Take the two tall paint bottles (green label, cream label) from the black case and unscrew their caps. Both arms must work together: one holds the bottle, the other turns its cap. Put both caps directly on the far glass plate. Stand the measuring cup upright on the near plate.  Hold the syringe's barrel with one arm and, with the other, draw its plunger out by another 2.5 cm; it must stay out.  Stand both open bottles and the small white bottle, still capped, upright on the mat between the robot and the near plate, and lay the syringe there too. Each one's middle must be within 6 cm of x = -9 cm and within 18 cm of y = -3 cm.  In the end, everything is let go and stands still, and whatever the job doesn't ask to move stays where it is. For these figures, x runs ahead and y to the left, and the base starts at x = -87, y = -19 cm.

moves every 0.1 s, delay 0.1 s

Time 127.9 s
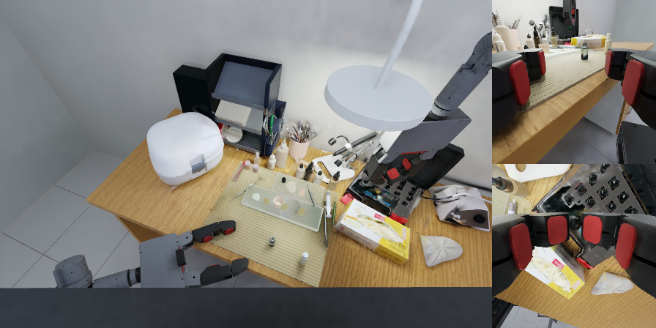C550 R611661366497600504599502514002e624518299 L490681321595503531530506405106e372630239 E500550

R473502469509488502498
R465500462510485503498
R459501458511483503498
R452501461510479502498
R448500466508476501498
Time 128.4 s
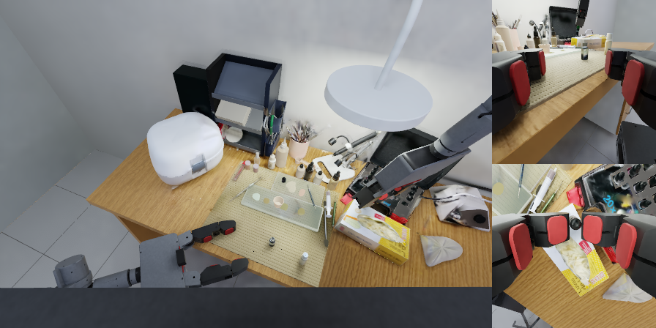C550 R589663342489597520589501546002e627504288 L491681321595503530530506405106e372630239 E500550

R443500472505474500498
R440500478504473498498
R438501481501471496498
R437500485499470495498
R436500487498470494498
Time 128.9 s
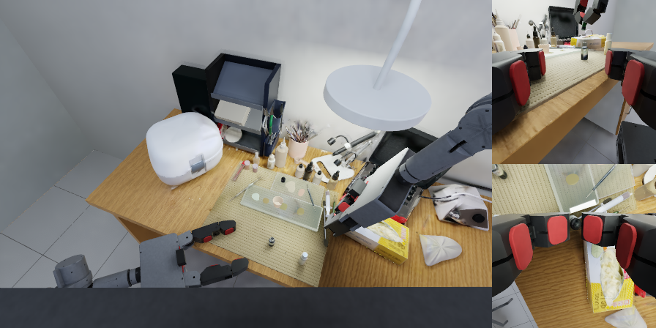C550 R556663333485598516553495585002e610503292 L490681321595503531530506405106e372630239 E500550

R436501488497470494498
R436501489497470494498
R435501488497469493498
R435501488497469493498
R436501487497470493498
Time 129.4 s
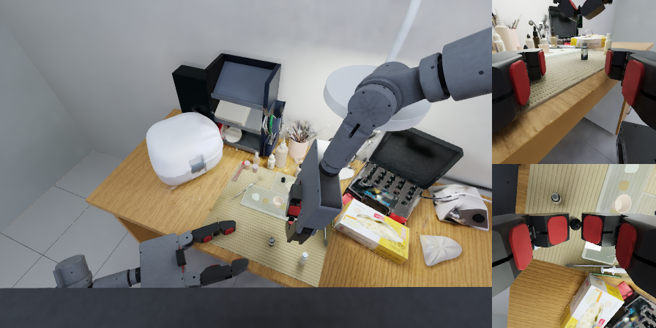C550 R521663328492600504498495600002e584515300 L490681321595503531530506405106e372630239 E500550

R443508488497473494498
R449515488497476495498
R470526490498486497498
R489534494499495499498
R498528499
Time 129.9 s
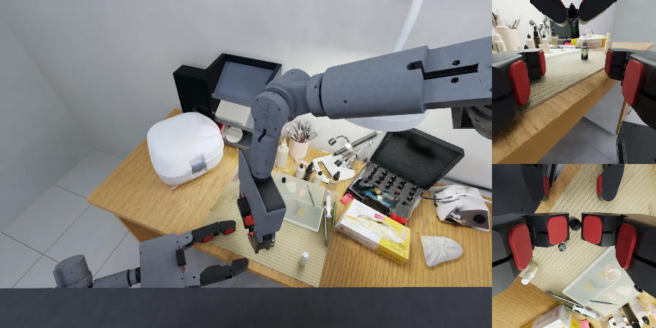C550 R503672324497600499470500595002e563529301 L490681321595503531530506405106e372630239 E500550

R499520500
R500510499
R500502500
hold
hold
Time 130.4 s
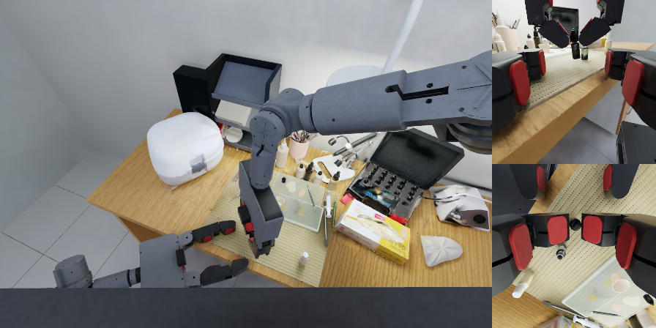C550 R503678324497600499470500595002e562532302 L490681321595503531530506405106e372630240 E500550

R500499501504500501498 L506500502500500500489
R499498502508500502498 L513500505500500500489
R499497503507500502498 L519499507500500500484
R500497503505500502498 L523499509500500500487
L522500508
L519500507500500500480
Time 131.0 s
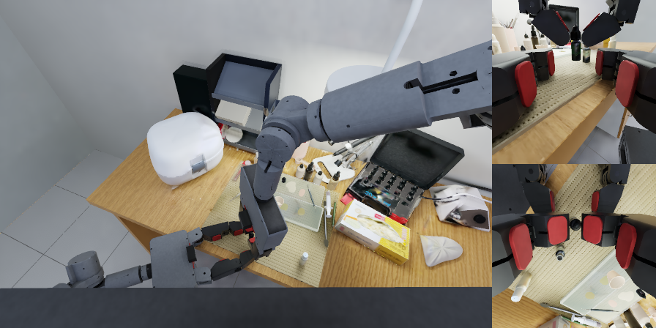C550 R502677324494599508470490595002e563527300 L501682324595504531530506405057e377631242 E500550

Re504506505 L514500505500500500473
Re505507506 L510500503
L506500502500500500467
L503499501501500500460
L509499503500500500495
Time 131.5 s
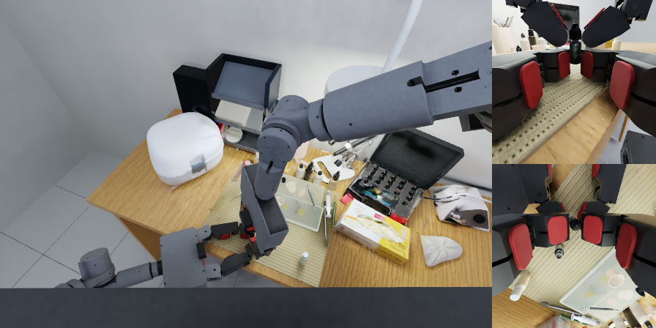C550 R501677324493599509469490595002e564527301 L506682326595504531530506405002e381632245 E500550

L516500505
L513500504
Re504507505 L508499503
Re504506505 L504500501
hold
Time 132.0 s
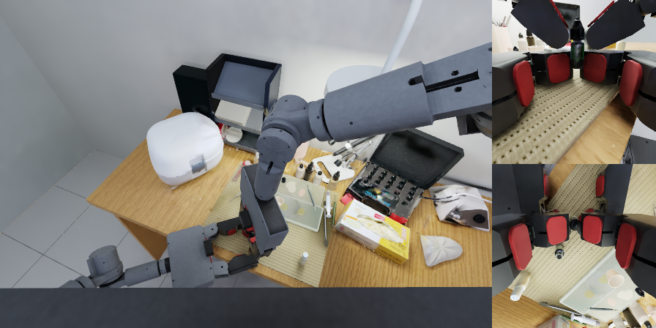C550 R502677324493599509470489595002e565528302 L510682328595504531531505405001e383633246 E500550

hold
hold
hold
hold
hold
